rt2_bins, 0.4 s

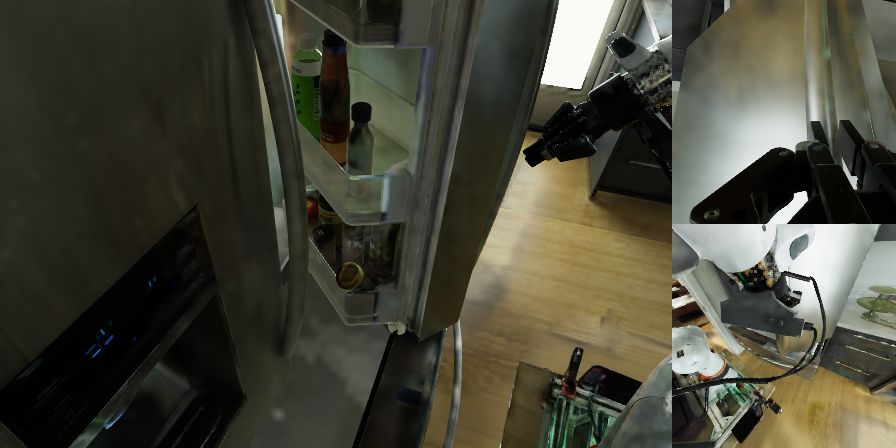R 267 -308 612, 64 22 -73, -30 95 2, 16. Camera 272 430 1066, 32 -66 -68, -90 -44 0

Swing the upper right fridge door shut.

0 141 156 128 128 127 130 208
